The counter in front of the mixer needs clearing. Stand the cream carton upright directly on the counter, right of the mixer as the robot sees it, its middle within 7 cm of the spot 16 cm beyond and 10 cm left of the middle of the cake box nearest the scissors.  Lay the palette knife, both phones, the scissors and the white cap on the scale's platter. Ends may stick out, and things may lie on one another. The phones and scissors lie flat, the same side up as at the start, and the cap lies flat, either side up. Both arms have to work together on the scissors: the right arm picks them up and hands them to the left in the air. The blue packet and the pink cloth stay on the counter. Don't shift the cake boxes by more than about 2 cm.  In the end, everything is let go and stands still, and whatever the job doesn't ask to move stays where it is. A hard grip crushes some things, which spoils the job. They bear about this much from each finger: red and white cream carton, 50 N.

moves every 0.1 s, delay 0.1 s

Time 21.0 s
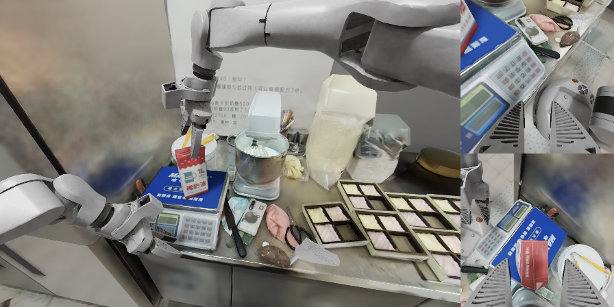C536 R463589385471595513457475587103e553517321 L457648327549586513549485414053e380552245 E500536

R492531500496499498500
R492527500
R495520500
R498514501e496502499
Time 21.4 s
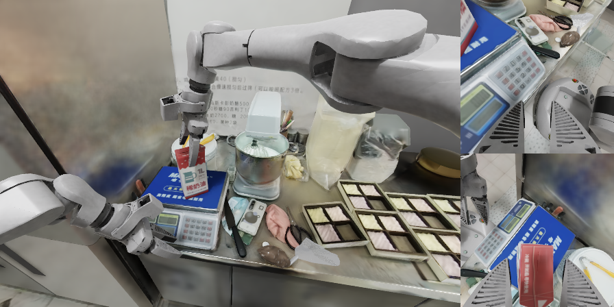C536 R461599385472596509456479587103e546523320 L457648327549586513549485414053e380552245 E500536

R499509501e498498499
R498502502
R498500501501499500494
R499500501500500500494
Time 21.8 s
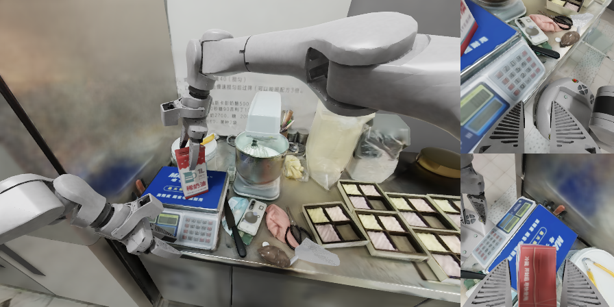C536 R460601385473596509456479587101e546523320 L457648327549586513549485414053e380552245 E500536

R500500500500500500487
R501501500500500500487
R501501499500500500487
R500500501500500500487
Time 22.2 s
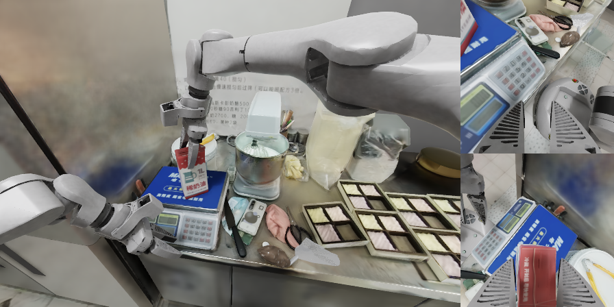C536 R460601385473596509455479587081e546523320 L457648327549586513549485414053e380552245 E500536

R500500501500500500487
R500500500500500500487
R500501499500500500487
R500501500500500500487
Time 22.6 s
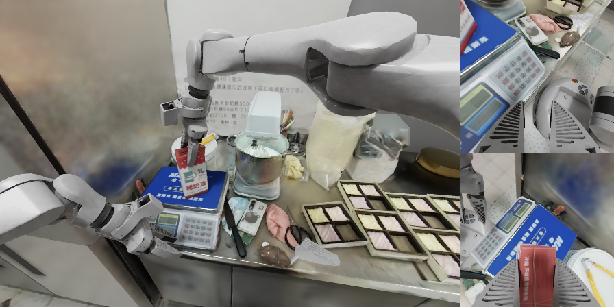C536 R460601385473596509455479587065e546523320 L457648327549586513549485414053e380552245 E500536

R500500500500500500487
R500500500500500500494
R500500500500500500494
R500500500500500500494
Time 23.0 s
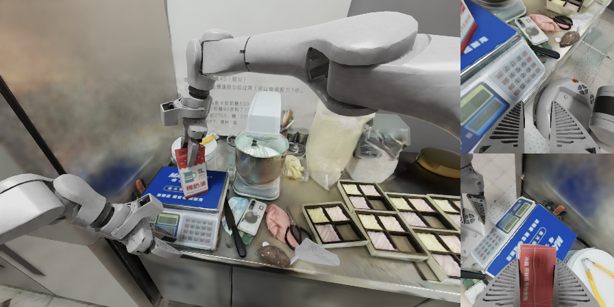C536 R460601385473596509455479587065e546523320 L457648327549586513549485414053e380552245 E500536

R500500500500500500504
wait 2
R500495500
R500490500
R500487500
R499487501
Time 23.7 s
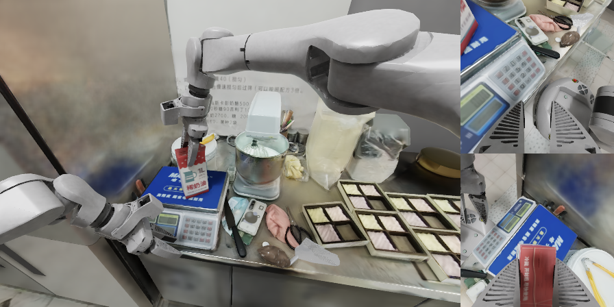C536 R461599385473596509455479587065e546522320 L457648327549586513549485414053e380552245 E500536

R499489501
R499492501
R498494500
R498495500
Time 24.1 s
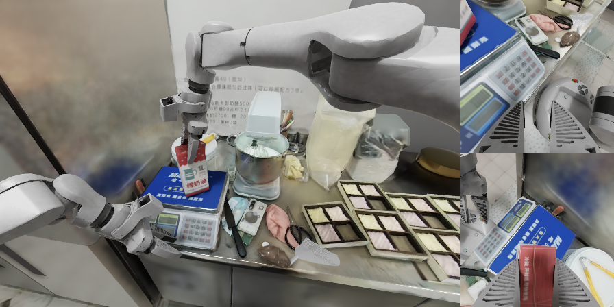C536 R461597385473596509455479587065e546521320 L457648327549586513549485414053e380552245 E500536

R498496500
R498496500
R498496500
R499498501
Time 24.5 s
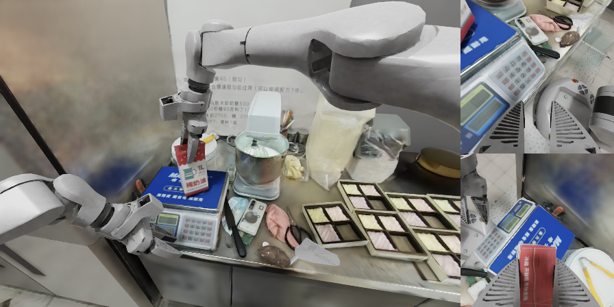C536 R461597385473596509455479587065e546521320 L457648327549586513549485414053e380552245 E500536

hold
hold
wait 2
R507495498
R514491497500501500500
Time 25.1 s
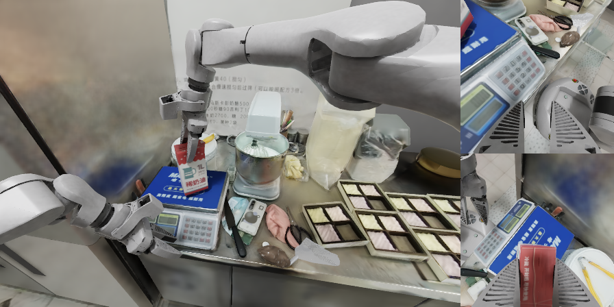C536 R461596384473596509455479587065e549519320 L457648327549586513549485414053e380552245 E500536

R531491498501505500500
R544494497502508500500
R559497494502511500500
R567498494502512499500
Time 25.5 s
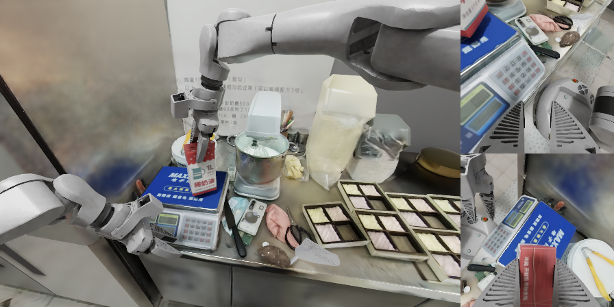C536 R479594381474596513465478591065e568513320 L457648327549586513549485414053e380553247 E500536

R570500494502512499500 L508500500500504501500e502505509
R568500495502512500500 L515500500500508502500e503504518
R568503495502511500500 L527495505502514504500
R568505496502511500500 L533493508503518505500
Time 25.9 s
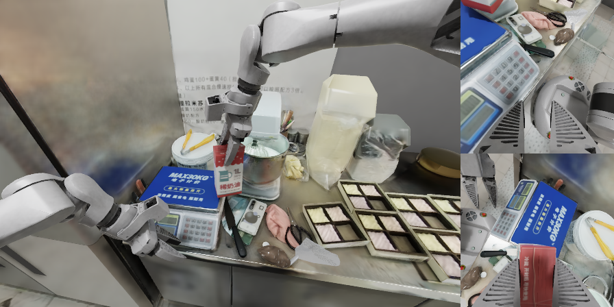C536 R501595378476595518477476594065e588509315 L463651324548587505539484410053e381554254 E500536

R567507498501511500500 L539486515505522506500
R567509499500511500500e546514476 L543484518506524506500
R566510500501510500500e543518474 L549481520506526506500
R566514499500510500500 L550482520506526505500
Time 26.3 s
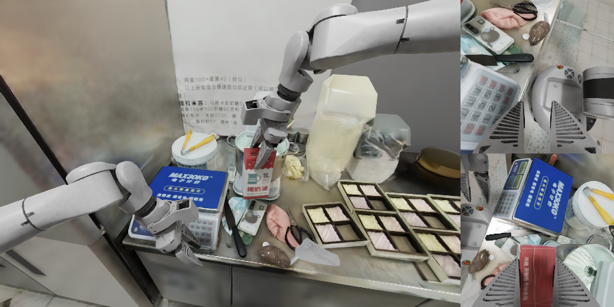C536 R530598378479595523492475597065e608513305 L481650324538592490504488401053e391555279 E500536

R566516501499510500500 L551483518505525505500
R565513507500510500500 L551486514504526505500e545481567
R561512515501510500500 L552487512504527505500e552473564
R559513520501510500500 L551485516505526505500
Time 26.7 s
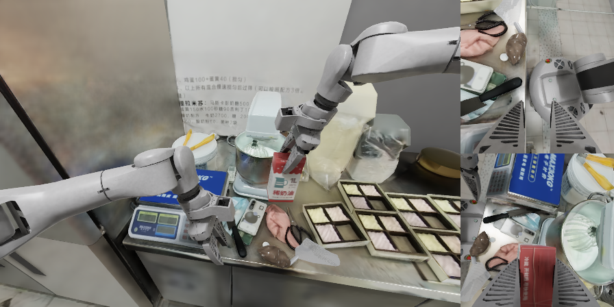C536 R551603380482595524504476597065e618518297 L497648325526595481474488404053e406553301 E500536

R557514529501509500500e509520491 L551489513505526505500
R554516533500509500500e503521499 L551493509504527505500
R552520533499509500500 L544495511505527504500e564463532
R551520532499509500500 L539497515507527504500e560466522
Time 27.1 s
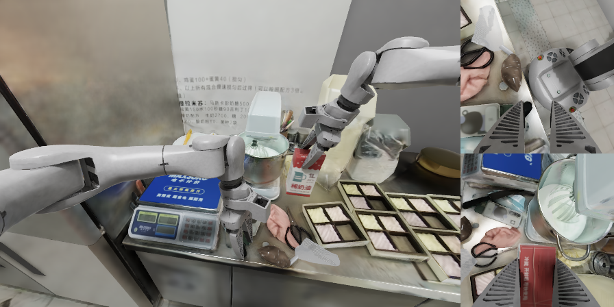C536 R573608393485595527517476595065e620524295 L515647328512597479442489419053e429543317 E500536

R539521530500508499500 L532500518508527503500
R528524525500507499500 L528503518508527502500
R512530519500505500500 L521507517508527501495
R502534515500505500500 L518509517508526501495e534479502
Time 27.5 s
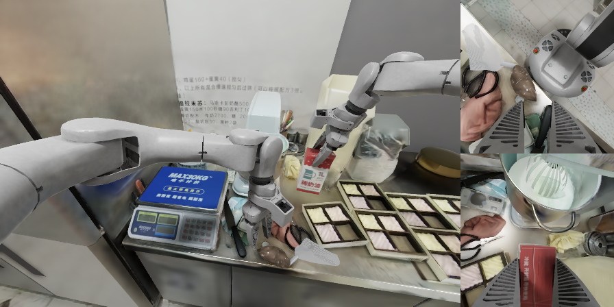C536 R585616404489595529527475593065e617528299 L525649336502599487417494445051e447534322 E500536

R496533509499504500500 L515509517508524501495e533477500
R497529507499504500500 L516504520509523500500
R499521504 L513504516507519500500
R500516501 L509505510504514500500e521487497
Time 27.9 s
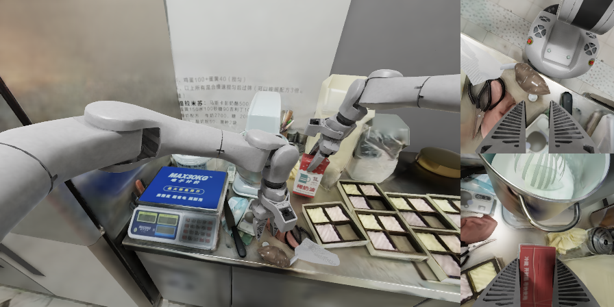C536 R581624406490595529531476592064e611530301 L528650341498600498404498472046e455526320 E500536

R500510500 L505504506502508500500e518484497
R500506501 L504500505502505500500
R500503501501500499540 L503501502
R500502501501500499540 L501503500
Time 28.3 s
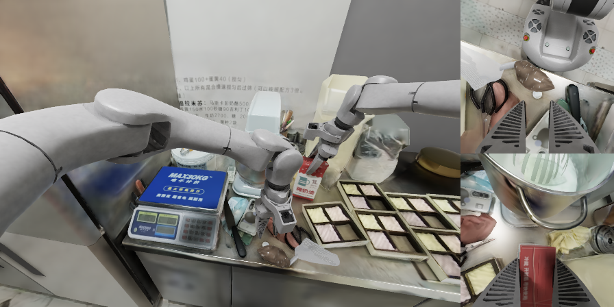C536 R581626406490595529532475592078e611531301 L530651343498600500402498480046e460522319 E500536

R500502499500500500531e500506499 L500504501e510489497
R501502500500500500511e500506499 L499505500e512487497
R503507495499500499505 L502500503
R503506496 L501501501
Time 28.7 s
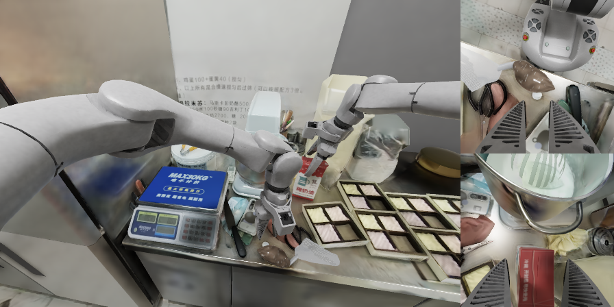C536 R581626406490595529532475592108e611532301 L529652343498600501402498480046e463520319 E500536

R502501500 L500504499
L500504499e507495498
L500505499e509494497
L502502501
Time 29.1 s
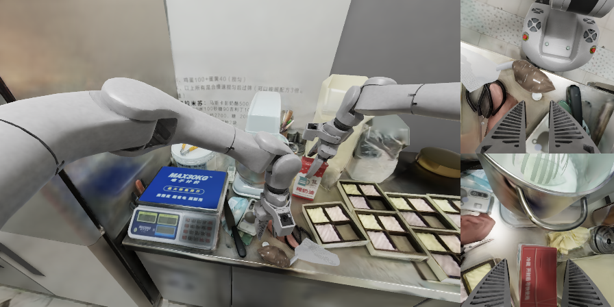C536 R581626406491595529531475592108e611533301 L529654343498600501402498480046e464519318 E500536

L501502500
L500503499
L500504499
L500505498
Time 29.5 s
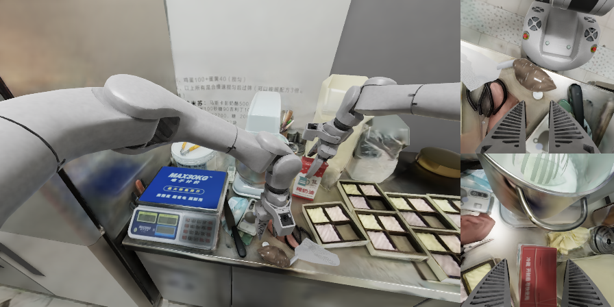C536 R581626406490595529531475592108e611533301 L530655344498600501402498480046e466519318 E500536

L500504498e505497498
L500502499e505496498
L501499500
hold
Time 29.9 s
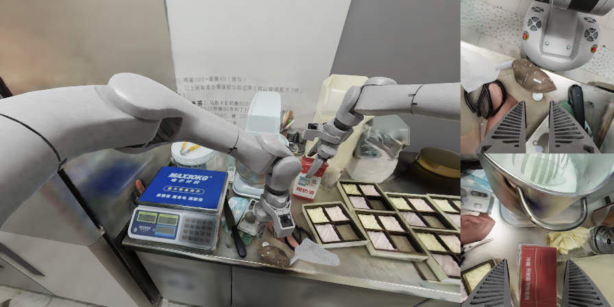C536 R581626406490595529531475592108e611532301 L530655343498600501402498480046e467519318 E500536

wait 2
R500490498 L500508498
R500481497 L500516498
R500463496 L500521497
R501453493500499501500 L500521497499500500500
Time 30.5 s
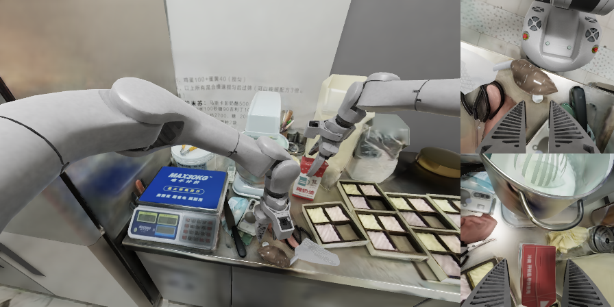C536 R581617404490595528531476592108e613529299 L529661342498600500402498480046e468522317 E500536

R500461484498496502500 L501516498
R499475475496494502500 L501511499
R498488478496494502500 L500508500
R498493486498496501500 L500508501
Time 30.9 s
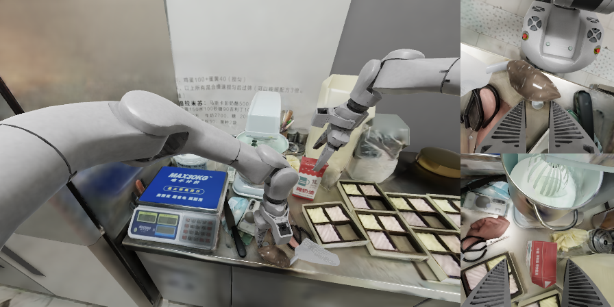C536 R581609396486596523527481594108e615525296 L530665342498600499402498480046e469525317 E500536

R498497492 L500506501
R498498494499498501500 L500504500
R500499497 L500502501500501500495
L500502501500501500495
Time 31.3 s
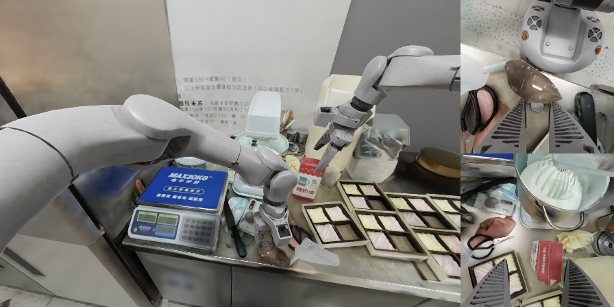C536 R581608394485596521525483595108e617524295 L530667342498600499402498480042e470526317 E500536

L500501501500500500492
L500501500500500500492
L500500501501500500492
L500500501501500500492
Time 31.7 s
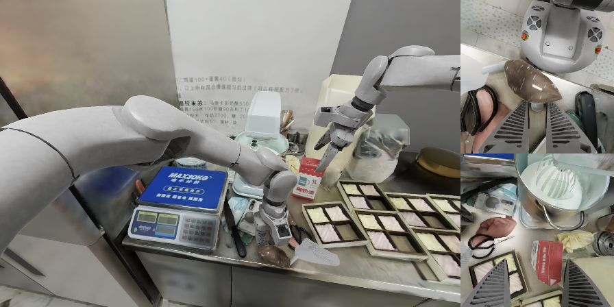C536 R581608394485596521525483595108e617524295 L530667342498600499402498480029e470526317 E500536

L499500501500500501492
L499500502500500501492
L500500499500500500492
L500500498500500500492
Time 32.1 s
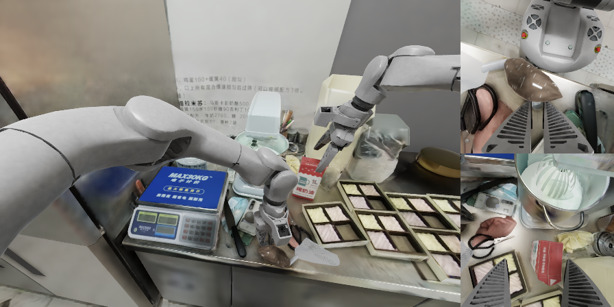C536 R581608394485596521525483595108e617524295 L530667342498600499402498480021e470526317 E500536

L500500500500500500495
L500500501500500500495
L500500500500500500506
hold
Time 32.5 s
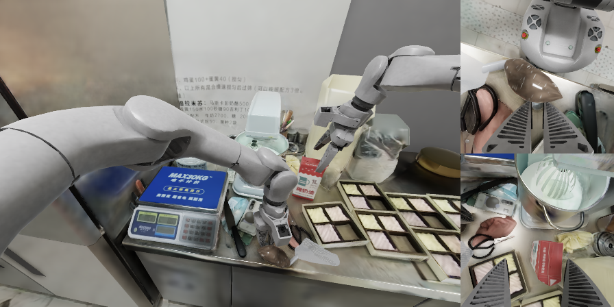C536 R581608394485596521525483595108e617524295 L530667342498600499402498480021e470526317 E500536

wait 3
R498501494500496499500 L500491502
R496502489500492499500 L499482504
R493503480499485499500 L498469506500496500500
R491504473499480499500 L497463506500492500500
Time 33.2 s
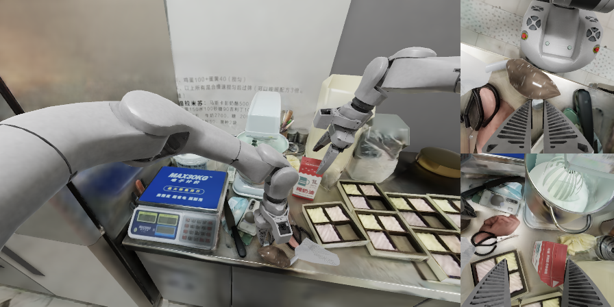C536 R580609389484597519513483598108e619524293 L529661342498600498402497479021e468522317 E500536

R489505469499476499500 L494454508501483500500
R488506467499474498500 L490448507501477500500
R488509468499473496500 L480451509501474500500
R488511470500473496500 L472458512501473500500
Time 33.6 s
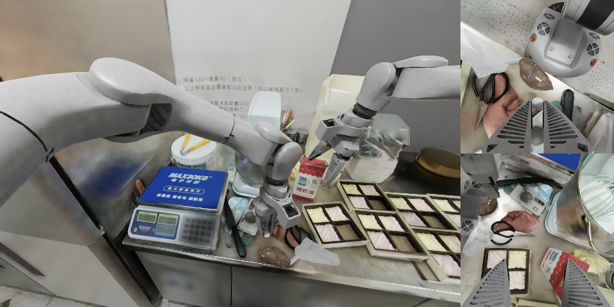C536 R575613375483598510473485595108e622524288 L524641343498600498414497449021e458509318 E500536

R488513473500473495496e502494496 L463467514501472500500
R489514474500473494500e500492499 L458474514501472500500e467475497
R487510482503472494493 L453481515501472500500e464480496
R487513481503472494500 L449483517502473501500
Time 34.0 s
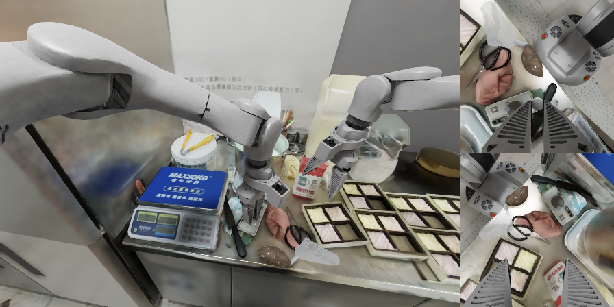C536 R572618366488599506442488581103e622524287 L510633346499600497436497424021e447502317 E500536

R487516479502473493494 L448486517501473501500
R487517479502473493500 L450487518501472500500
R487518479502474493494e496492505 L451490521500472500500
R487518478501475494500e496490506 L452492522500472500500
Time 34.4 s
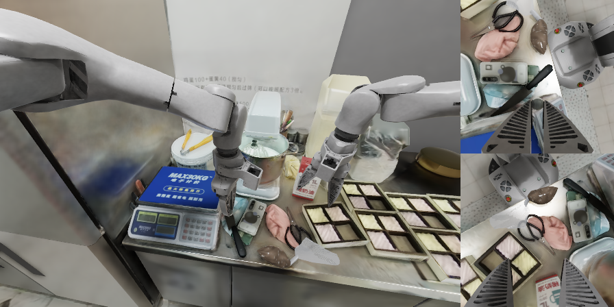C536 R569626357497600505416494554095e621523288 L490629352499600497468497405021e433500315 E500536

R487509487502479495500 L456495527499472500500e473509496
R490508489502483496500 L457497528499472500500e479512498
R493507491501489498500 L459502525498474500500
R494505493500493499500 L464502523498476500500
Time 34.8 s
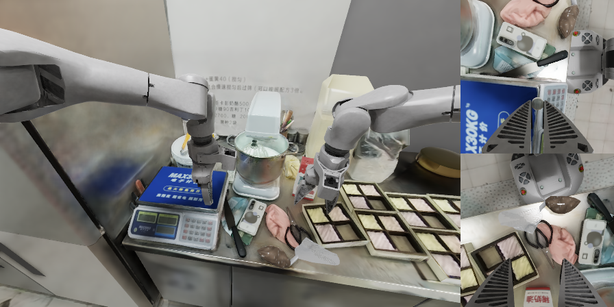C536 R566629352501600507405499532093e620520290 L474628361500600495504495400021e425502314 E500536

R496503497500496499500e497491504 L472506520499482500500
R496503497e497490504 L477510517499487500500
R496497502 L485515512499493500500
R496498501 L490518508
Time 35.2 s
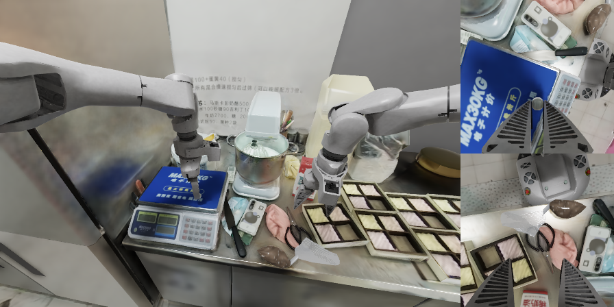C536 R566630351503600507404501528093e620519291 L464632368501600494523494403021e424506314 E500536

R497500500 L495516504
R497500500 L498512502
Re498492502 L499508502
Re498491502 L499505502
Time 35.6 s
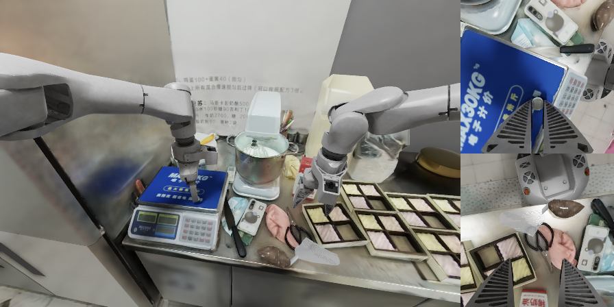C536 R565631351502600507404500529093e619518291 L463636369501600493524493403021e424509315 E500536

R500497503 L500502502501500500526
L500501502501500500526
L500500501500500500517e503496500
Le503496500
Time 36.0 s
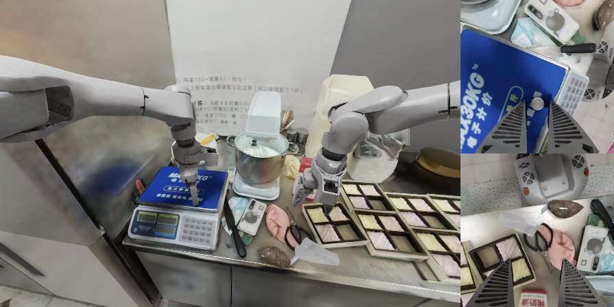C536 R565630351502600507404500529093e619516291 L463637369501600493523493403045e424509315 E500536

L501497503
hold
hold
hold
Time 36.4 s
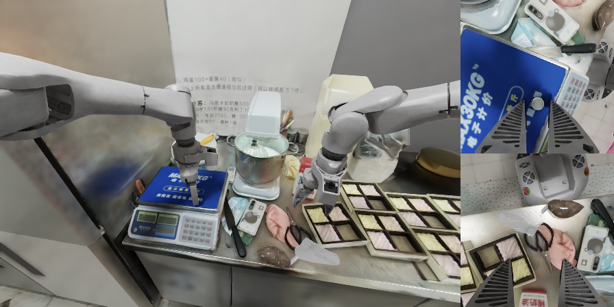C536 R565630351502600507404500529093e619516291 L463637369501600494523494403045e425509315 E500536

hold
hold
hold
hold
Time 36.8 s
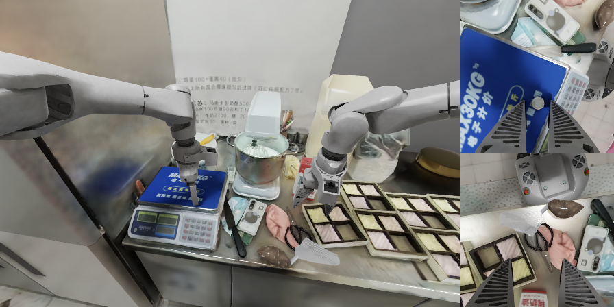C536 R565630351502600507404500529093e619516291 L463636369501600494523494403045e425508315 E500536

L502491500
L504481500
L517474496501494499508
L529472493502488498508
L539485489503481498517
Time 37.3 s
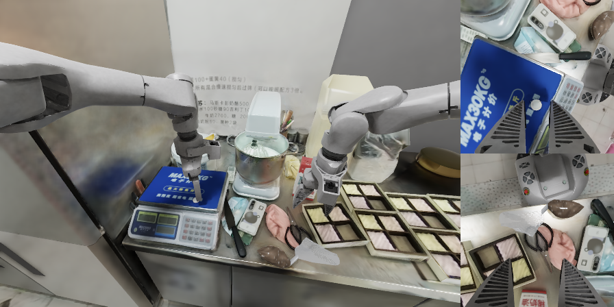C536 R565630351502600507404500529093e619516291 L473625369505600498535496406053e426507315 E500536

L545500485503476498514
L544512478502474498520
L554504486505470497515e527491505
L565498486506464497520e530486503
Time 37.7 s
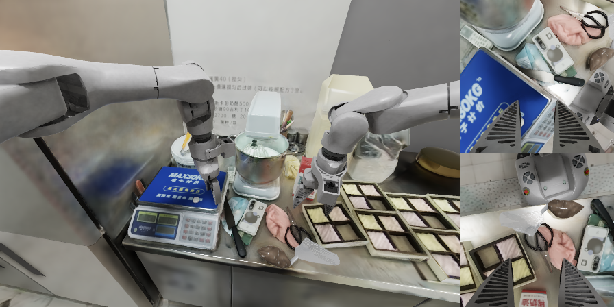C536 R565630351502600507404500529093e619516291 L484628364508600501552496414074e429508316 E500536

L573496486507458496514e533483502
L578503488507452497520e539488504
L577512489507448498514e546496505
L557535496504454501511e551512507
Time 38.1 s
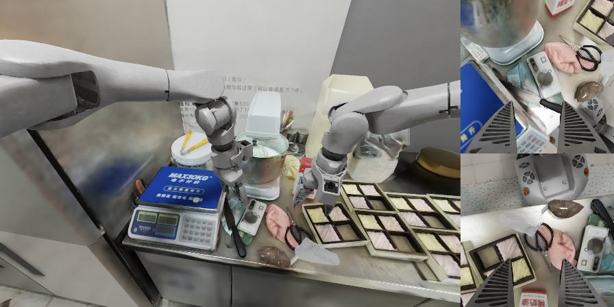C536 R565630351502600507404500529093e619516291 L509629362517598511572495431097e438508318 E500536

L536555502501464504505e553527508
L518555506500482503500e543530505
L512543506500496500500
L507525506
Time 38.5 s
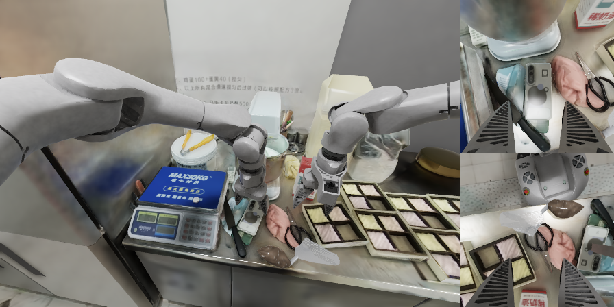C536 R568633353502600507404500529093e622519292 L521651367510598517590498457101e455518321 E500536

L504518503
L502511501
L501507499
L500504498e506499499
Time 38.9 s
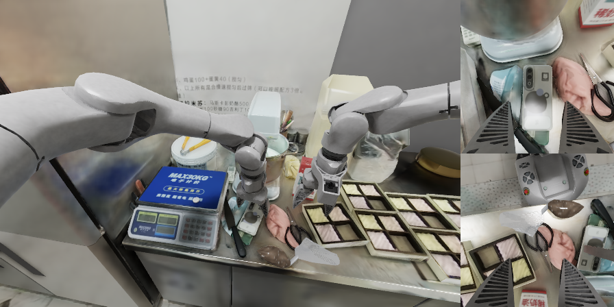C536 R568633353502600507404500529093e622519292 L522655368510598517591498458101e458521321 E500536

L500503499e506498499
L502498501
L502499500
hold
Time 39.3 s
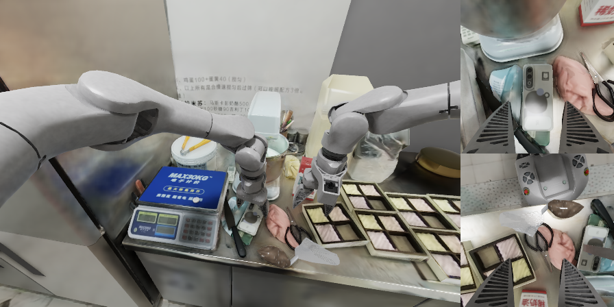C536 R568633353502600507404500529093e622519292 L522655368510598517590498457101e459521321 E500536

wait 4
L501508501
L501515503
L501520505500501501496
L501522504
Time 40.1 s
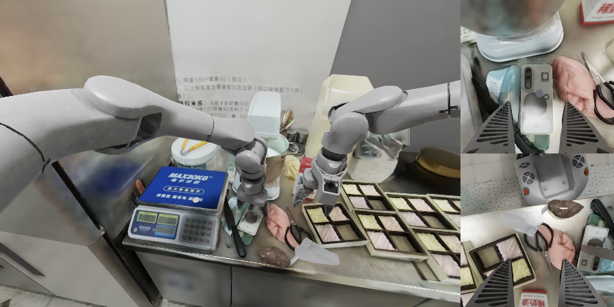C536 R568633353502600507404500529093e622519292 L523661369510598517590498457098e461524321 E500536

L501518502
L500514501
L500510501
L499509501
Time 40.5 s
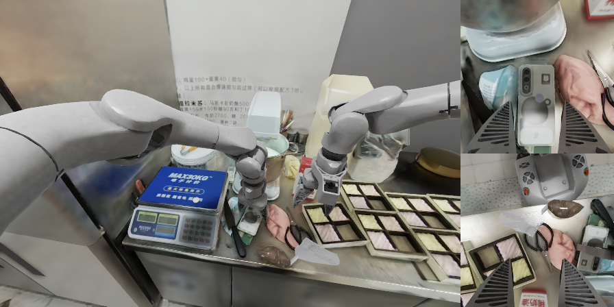C536 R568633353502600507404500529093e622519292 L524665370510598516590498457097e464528321 E500536

L499507501
L498505500
L498503500500501500493
L498501500500501500493
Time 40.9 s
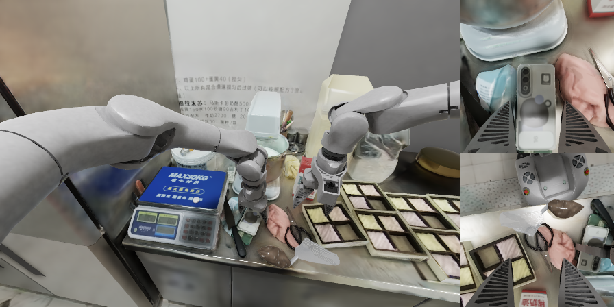C536 R568633353502600507404500529093e622519292 L524667370511598516590497457091e465529320 E500536

L498501500500500501486
L498501501500500501486
L498501500500500501486
L499500499500500500486
